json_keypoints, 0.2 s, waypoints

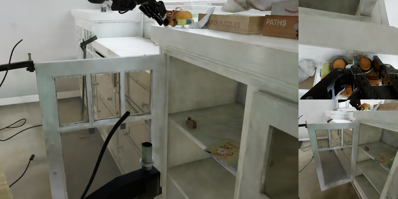R 747 205 401, 67 -8 -74, 6 100 -5, 29. Camera 78 -636 470, 55 76 -33, 81 -58 0
{"arm": {"points": [666.8, 214.5, 489.5, 745.8, 180.3, 402.4, 748.9, 229.0, 399.7]}}

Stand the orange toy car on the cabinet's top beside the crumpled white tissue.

{"arm": {"points": [671.8, 215.8, 488.0, 753.2, 194.6, 401.6, 754.6, 218.8, 400.4]}}
